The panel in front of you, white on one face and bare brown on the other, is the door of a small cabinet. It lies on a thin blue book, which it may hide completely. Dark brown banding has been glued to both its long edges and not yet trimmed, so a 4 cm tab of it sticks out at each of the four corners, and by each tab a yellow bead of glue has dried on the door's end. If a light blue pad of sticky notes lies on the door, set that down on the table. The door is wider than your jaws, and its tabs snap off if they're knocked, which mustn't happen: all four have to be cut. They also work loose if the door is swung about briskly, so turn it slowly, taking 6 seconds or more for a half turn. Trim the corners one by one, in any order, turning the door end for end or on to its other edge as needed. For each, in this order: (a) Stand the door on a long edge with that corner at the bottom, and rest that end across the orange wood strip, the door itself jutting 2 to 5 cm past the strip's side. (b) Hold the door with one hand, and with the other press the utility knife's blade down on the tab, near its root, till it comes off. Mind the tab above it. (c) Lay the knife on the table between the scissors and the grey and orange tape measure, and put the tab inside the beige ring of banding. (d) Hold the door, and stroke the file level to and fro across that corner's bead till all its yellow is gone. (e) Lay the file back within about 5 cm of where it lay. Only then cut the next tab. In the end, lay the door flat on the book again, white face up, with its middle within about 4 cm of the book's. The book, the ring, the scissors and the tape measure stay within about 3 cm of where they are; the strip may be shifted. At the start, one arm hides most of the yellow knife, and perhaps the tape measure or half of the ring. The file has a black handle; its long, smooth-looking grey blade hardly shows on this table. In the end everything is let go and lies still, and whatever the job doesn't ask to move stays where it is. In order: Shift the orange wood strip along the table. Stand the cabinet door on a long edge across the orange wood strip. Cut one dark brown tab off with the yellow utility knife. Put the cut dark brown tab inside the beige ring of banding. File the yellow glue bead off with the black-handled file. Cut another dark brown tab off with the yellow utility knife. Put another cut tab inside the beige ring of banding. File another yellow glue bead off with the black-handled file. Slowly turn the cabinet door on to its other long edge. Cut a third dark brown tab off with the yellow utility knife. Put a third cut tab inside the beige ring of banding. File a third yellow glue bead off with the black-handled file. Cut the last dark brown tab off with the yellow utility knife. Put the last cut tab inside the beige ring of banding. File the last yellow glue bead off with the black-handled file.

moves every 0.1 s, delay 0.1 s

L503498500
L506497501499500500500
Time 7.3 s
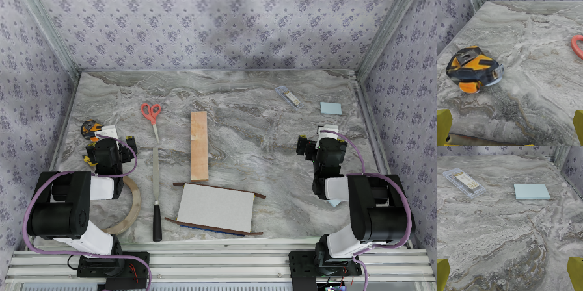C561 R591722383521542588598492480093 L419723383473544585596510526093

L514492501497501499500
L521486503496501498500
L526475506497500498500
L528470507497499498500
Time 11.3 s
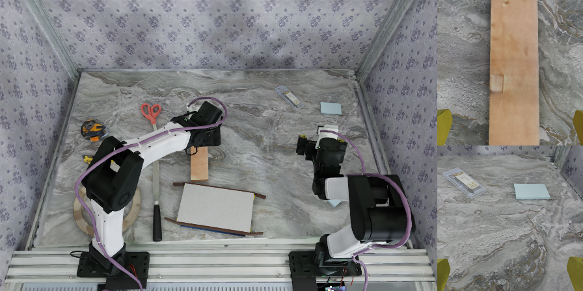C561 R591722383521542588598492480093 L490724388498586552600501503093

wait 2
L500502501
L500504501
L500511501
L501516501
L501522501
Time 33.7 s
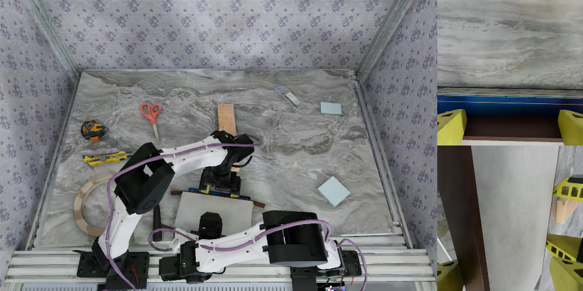C561 R503728312511569572511428568065 L508735340497599484599500484070

R505468523503500499500 L502502504
R505469520504500499500 L501501502
R505472517506500499500
R504475516508500499500 L500501498
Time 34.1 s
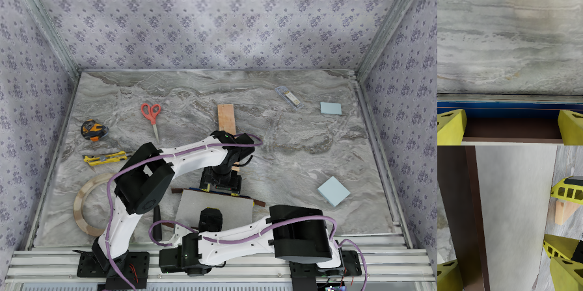C561 R504726314511572569511431571065 L509735342498599487599500483070

R504475515508500499500 L500501498
R504475515508500499500 L500501498
R504476514508500499500 L500501498
R504477514508500499500 L500501497
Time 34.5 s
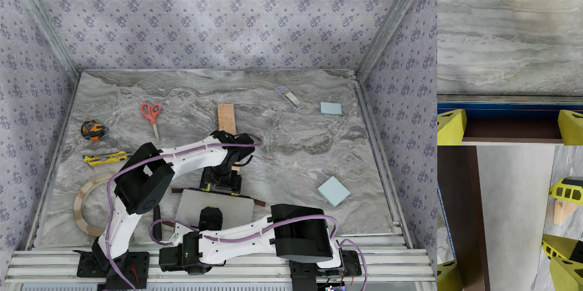C561 R504725315510572568511431571065 L509735342498599488598500483070

R504479513508500499500 L499501497
R503484511507500498500 L499501496
R502488509506500498500 L499501496
R501490507506499498500 L498500495
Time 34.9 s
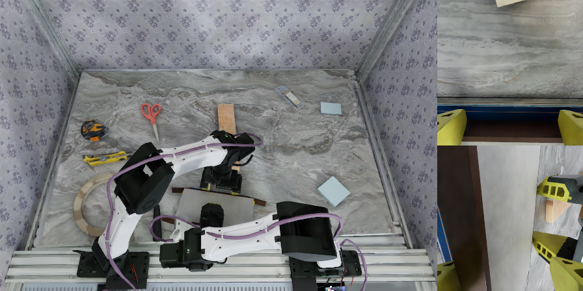C561 R505722317511570570511429570065 L509735343498599488598499483070

R500493504504499499500 L498500495497499501500
R499497501 L498500495497499501500
R497500497 L498500495
R496502495 L498500496
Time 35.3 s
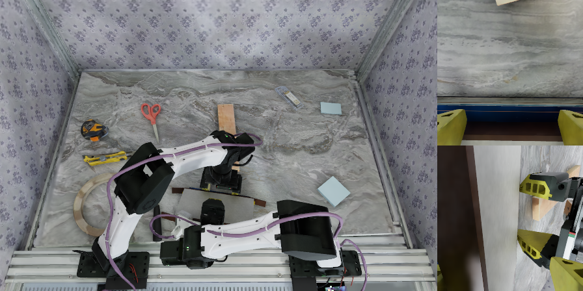C561 R506719320513566574509424565065 L509735342498599488599499483070

R496502494498500502500 L499501497
R496503494498500502500 L499501498
R496503494498500502500
R497504494498500502500
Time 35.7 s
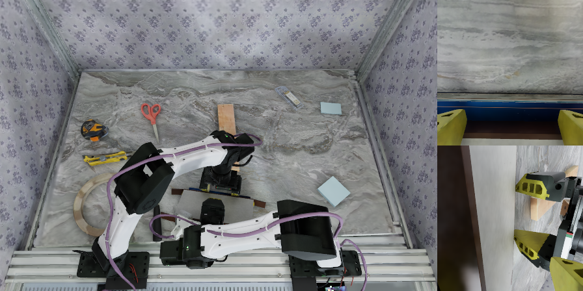C561 R506719320513565575509424565065 L509735341498599486599500483070

R497504495498500502500
R498504496 L501501502
R498504497 L501501503
R498503497 L502501503
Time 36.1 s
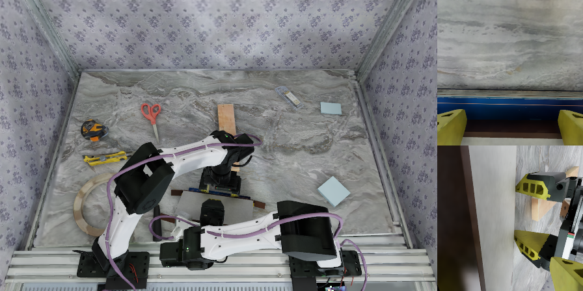C561 R505719319512566574509425565065 L508735340498599485599500483070

R498503498 L502501504
R498502499 L502501504
R499502499 L502501504
R499501499 L503501505
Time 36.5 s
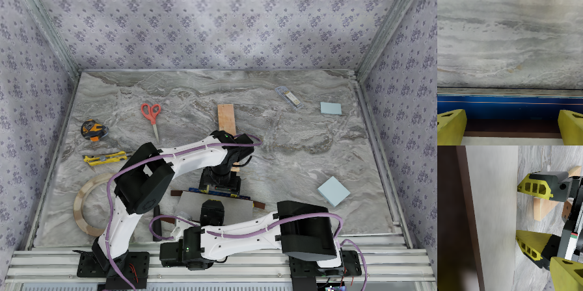C561 R505720319512567574509425566065 L508735340497599484599500483070

R499501500 L503502505
R499501500500500501460 L503501505502500499490
R499501500500500500460 L503501505503500499490
R499500501500500500460 L503501504502500499494
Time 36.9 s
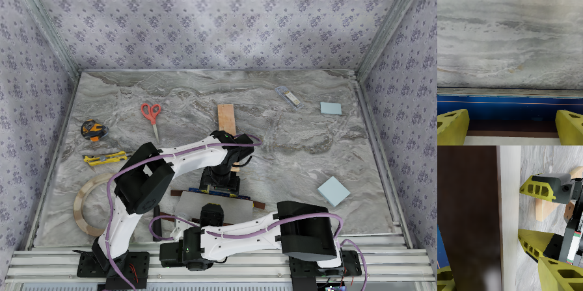C561 R505720318512567573510426567036 L508735340497599484599501483063

R500500502501500500473 L503501504
R500500501500500500478 L503501503
R500500501500500500478 L503501503
R500501501500500499478 L503501503
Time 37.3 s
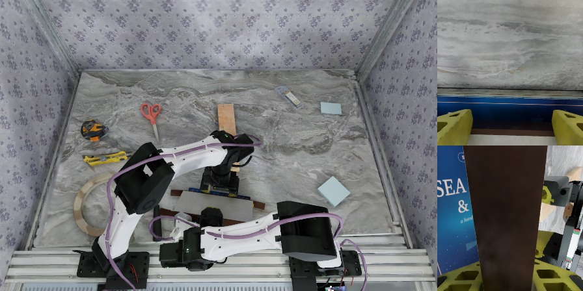C561 R505720318511567574510426566022 L508735340497599485599501483060

R501501500 L503495507
R501501500 L504489511
R501500500 L498479520
R501499500 L491470527
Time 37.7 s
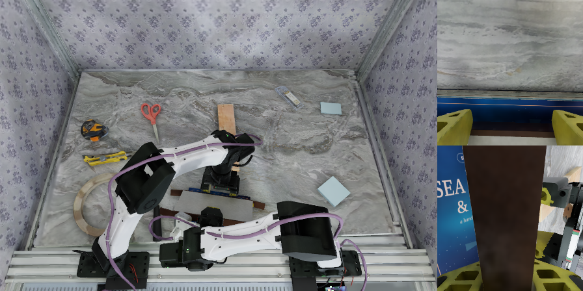C561 R505720318511567574511425566022 L509734341497599485599500483060

L486472525
R501496500 L474476526
R501494500 L466478526
R501492500 L462476528
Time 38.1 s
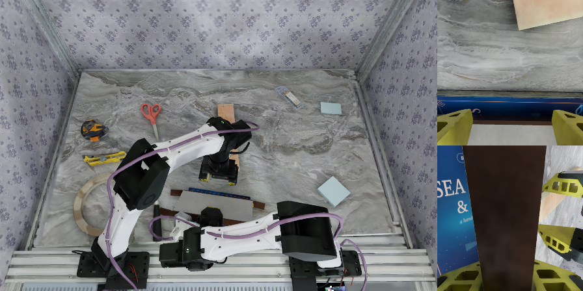C561 R505720319511567574511425566022 L506729348498599485599500484060

R501492500 L471476524
R502490502499499499490 L471474524503503499500
R503487504498499499490 L468472524504505499500
R504484506 L463469528505505498500
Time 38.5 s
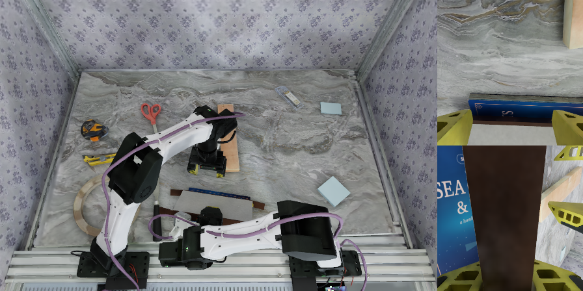C561 R504719319511567573511426566022 L497726354497598481599500484060

R504484505 L469471525505504498500
R507481509497498500490 L465471522507508498500
R508478513495497501490 L462470519508513497500
R509477514495497501490 L462471517508514498500
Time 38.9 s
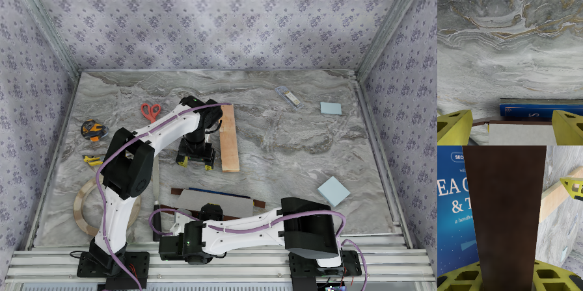C561 R505718321512570570511429569022 L489725359498598480598498482060

R511477520495496502490 L453476515508518498500
R513479523494494502490 L449483513507522499500
R512483520494494501490 L457486510507520499500
R512482524493493502490 L457485515509522498500
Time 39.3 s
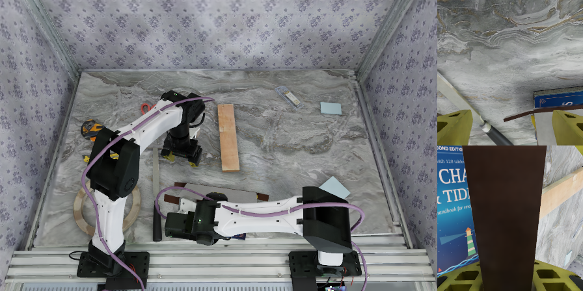C561 R509714327511577564511436576022 L477722361498598480595496468060

R510483527491492504490 L456485517510524497500
R508486522492493504490 L461485516510521498500
R508484525492493505490 L458485518511522498500
R506484526491491505490 L457487518511524498500
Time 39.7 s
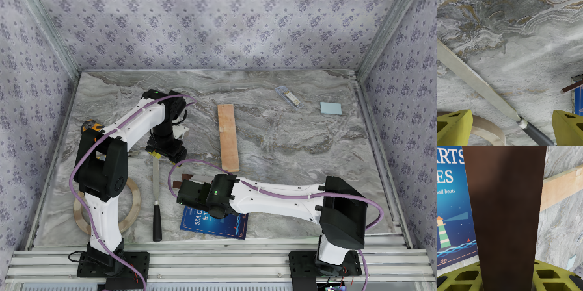C561 R515711336510583555510444582022 L465722363498598481587493451060

R502485520492491506490 L461487516511522498500
R502481524491492508490 L457486517511522498500
R500478527491491509490 L455486517511524498500
R495476523493492510490 L461486515511521499500
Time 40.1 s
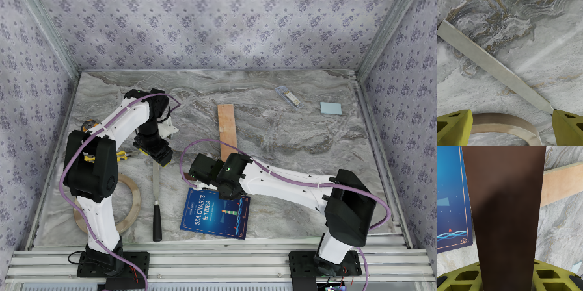C561 R520712344509589544506455589022 L454722365499599484576491436060

R496476526493492510490 L457487515511523499500
R498480525491491509490 L456487515511525499500
R496484519491491508490 L460487515510522500500
R498489523490491507490 L456487515510522500500
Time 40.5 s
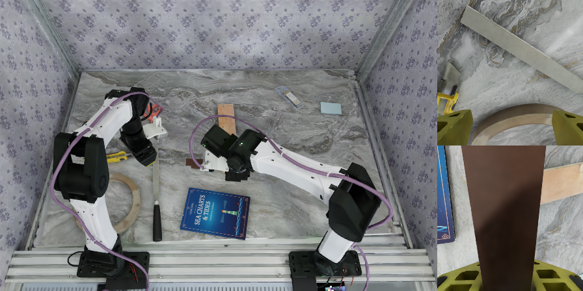C561 R524706355502594535507465593022 L441722368500599487561489421060

R498495523488491506490 L455486514510525500500
R496498518489491506490 L459486513510522500500
R498497521489492507490 L456487513510523500500
R498497521488491508490 L455487513510525500500
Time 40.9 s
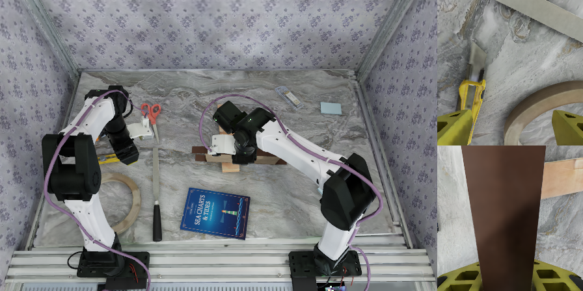C561 R528707362501596526505474596022 L431722370501599489547489412060

R494496518490491508490 L460487512510521501500
R496497520490492508490 L462493512510520501500
R496497517489491508490 L467497513509519502500
R494497514489492508490 L471499512509516502500
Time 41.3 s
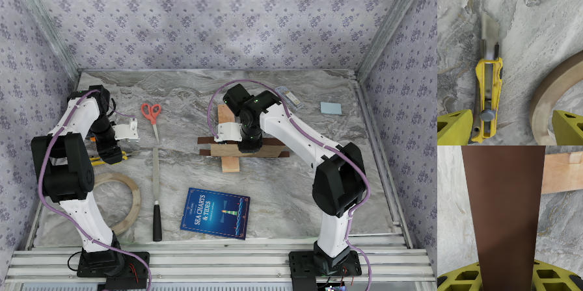C561 R531707371497599516501484599022 L420722372502600493528493404060

R495497512490493508490 L477503509507511502500
R494497508491494507490 L484506507505508502500
R493497505490494507490 L488507505504505502500
R492497502491494507490 L489507505504503502500
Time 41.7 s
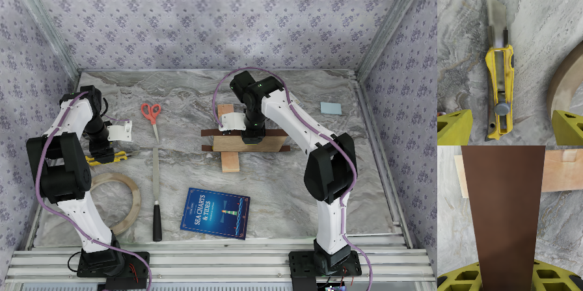C561 R533707378495599509499491600022 L416724373502600496519496402060

R492497501492495507490 L489505504503502502500
R492497499493496507490 L489503504503501502500
R491496499493496507490 L489501504503500502500
R491497499493496507490 L489500503503500502500
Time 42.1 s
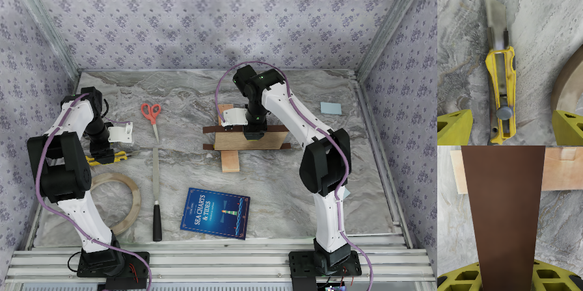C561 R535708380494600505497495600022 L416725374502600497517496402060

R491497499494497507490 L489500503
R491498498494497507490 L490500502
R490497495494498507490 L491499502
R489497494495498507490 L495499501
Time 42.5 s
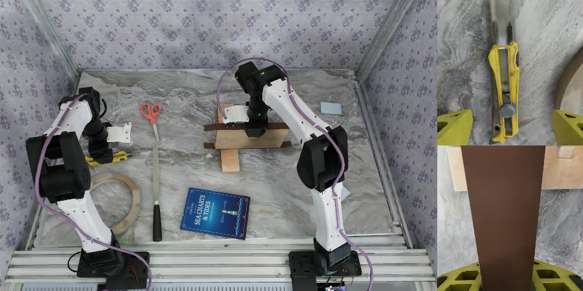C561 R535708382494600503496497600022 L415726374502600498518498402060

R488497493495498507490 L497498502
R488496493496498506490 L498498501
R488496493496498506490 L499497500
R488497494496498507490 L499497500
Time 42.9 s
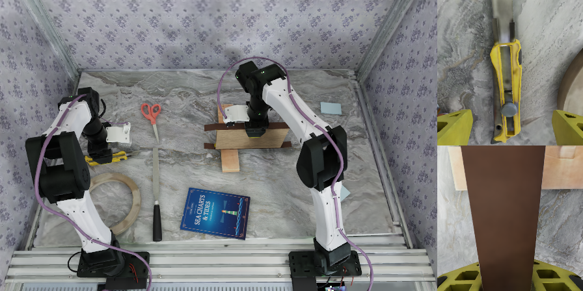C561 R535708382494600502495498600022 L414726374501600499517498401060

R489498494497498506490 L499497500
R491499495497499505490 L500497500
R494499496498499503490 L500497500
R496499498 L500498500
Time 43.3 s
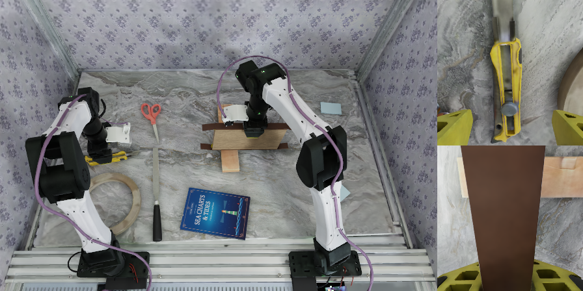C561 R533707381489599500494500600022 L414726374501600499517498401060

L500498500
L500498500
L500498500
L500498500
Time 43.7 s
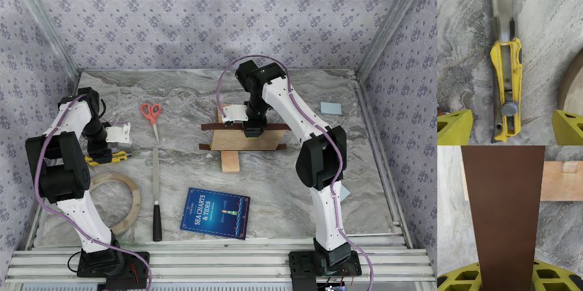C561 R533707381488599499494501600022 L414726374501600499517498401060

R500500502 L500500500
R499500503501500500490 L499502500
R499501504502500501490 L499507501
R498502504 L498512501
R498505504503500502490 L497517502
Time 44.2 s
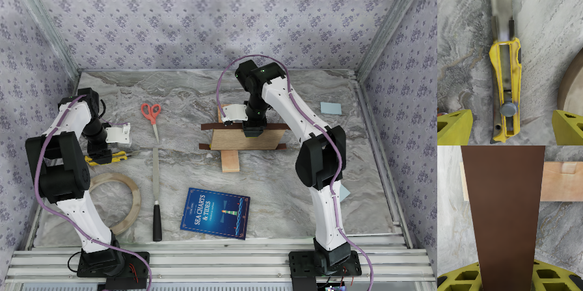C561 R533707381488599499494501600022 L414727374501600499517498402060

R498507503503500502490 L496522503
R498510502 L496524504
R499507501 L497526504
R499503502503500502490 L498525503
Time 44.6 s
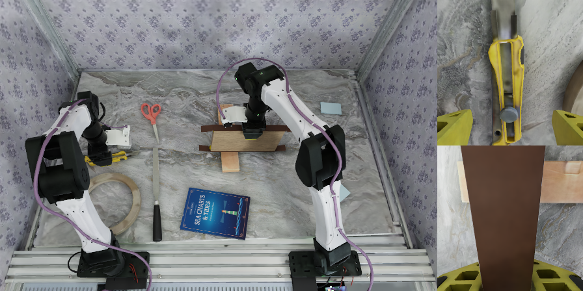C561 R533711381488599498494502600022 L413730375500600501518501402060

R499501502503500502490 L498525502
R499500500503500502490 L498524502498502499500
R500501498 L498523501498502499500
R501501498502500501490 L499521500497501499500
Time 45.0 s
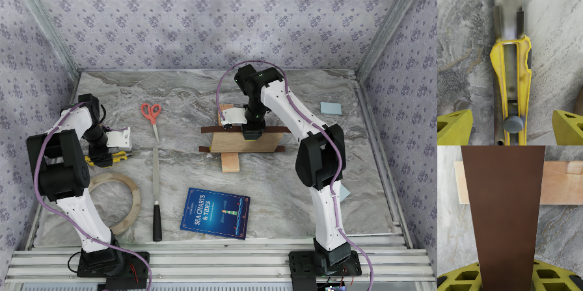C561 R532712381488599498494501600022 L412733375500600501517501402060

R501502497 L500520499497501499500
R501503497 L500519500497501499500
R502504497 L500518499497501499500
R502505497500501501490 L500516498497501499500
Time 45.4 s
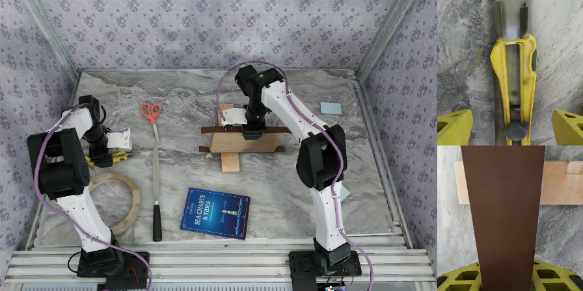C561 R532712381487599499494500600022 L412736376500600502517502401060

R502505497 L501515498497501499500
R501505496 L501514497497500499500
R501505496 L501514497497500499500
R501505496 L501514497497500499500
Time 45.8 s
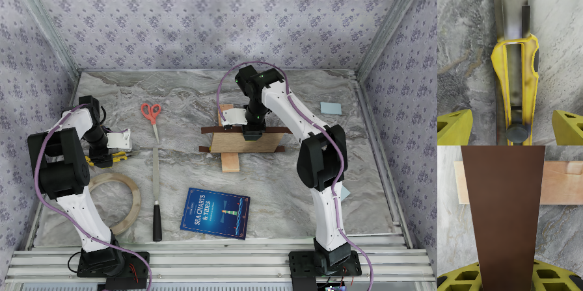C561 R532712381487599499494500600022 L411736376500600502517502401060

R501505496 L501512498497500499500
R501505496 L501507499
R501505497 L500502500
R501505497
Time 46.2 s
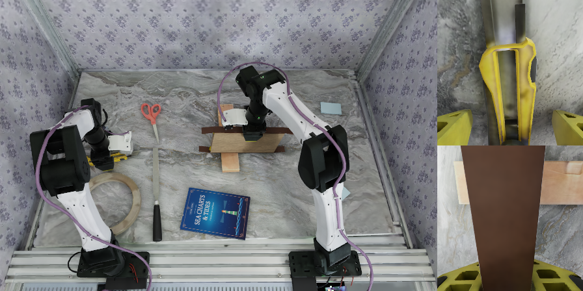C561 R533712381486599500494499600022 L412739375501600499517499401060

R501504498
R501504498
R501504498
R501504499
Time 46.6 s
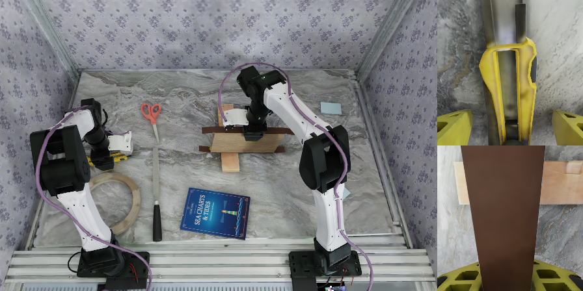C561 R533712381486599500495499600022 L411739375501600499517499401060

R501504499
R501504499
R501504499
R501504499
R501504499
R501504499
R501504499 L500499501500500500460
R501504499 L500499501500500500460
R501503499 L500499500500500500460
R501504499 L501500500500500500465
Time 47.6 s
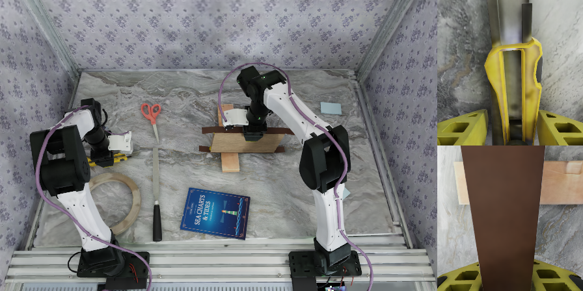C561 R533712381486599500495499600022 L411739375500600499517499401035

R501504499 L501499500500500500465
R501503499 L501499500500500500465
R501503499 L500494500
R501504499 L500488500
R501503499 L501474500
R501503499 L501460500
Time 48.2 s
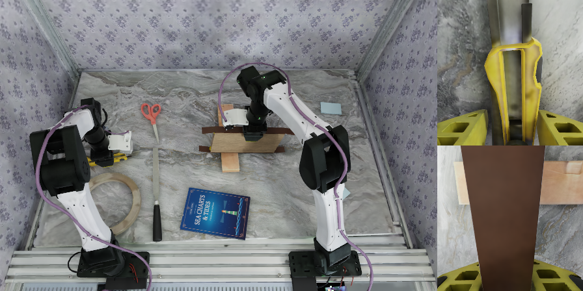C561 R533712381486599500495499600022 L411738376501600499517498401035

R501503499 L506453497499498497490
R501503499 L511449494499496495490
R501503499 L521456490498491489490
R501503499 L531465487497487484490
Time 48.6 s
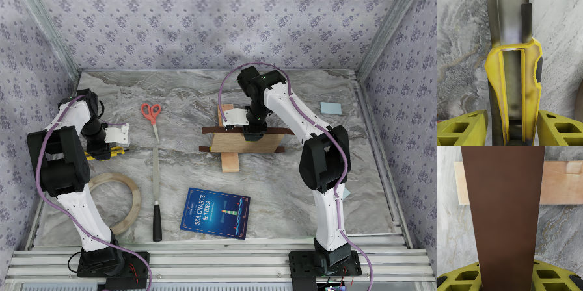C561 R533712381486599500495499600022 L411730377501600497517497402035

R501503499 L539473486495483480490
R501503499 L544476486495481478490
R501503499 L546475489494479477490
R501503499 L547475490493479476490
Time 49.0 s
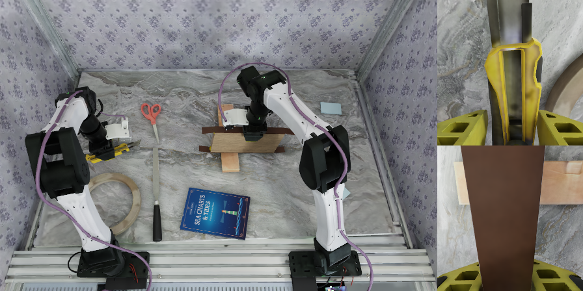C561 R533712381486599500495499600022 L418726373516598492530488405035

R501503499 L549474491492479476490
R501503499 L551475491490479476490
R501503499 L552476490488479476490
R501503499 L551476490486480476490
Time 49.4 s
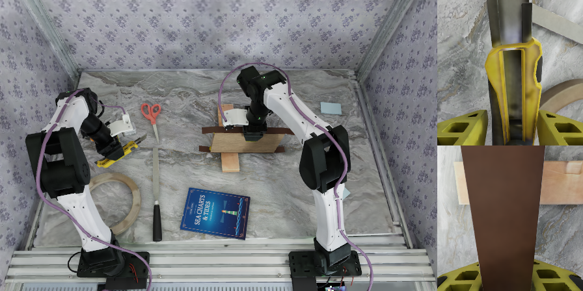C561 R533712381486599500495499600022 L429722371537592489545472415035

R501503499 L550477490485480476490
R501503499 L550478490483480476490
R501503499 L550480489481480477490
R501503499 L550482488479481477490
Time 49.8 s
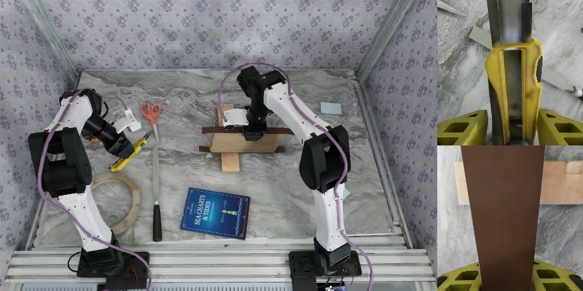C561 R533712381486599500495499600022 L438719370552585488551458425035

R501503499 L549484487477481477490
R501503499 L548485486475481477490
R501503499 L547485484473482477490
R501503499 L547485483472482477490
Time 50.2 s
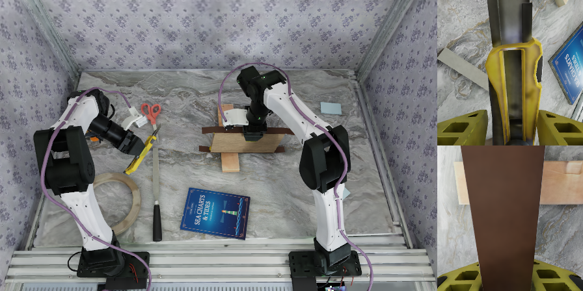C561 R533712381486599500495499600022 L448716368566574485554440441035

R501503499 L547485483471483478490
R501503499 L546484484471483478490
R501503499 L545483486470483479490
R501503499 L544482487470483479490
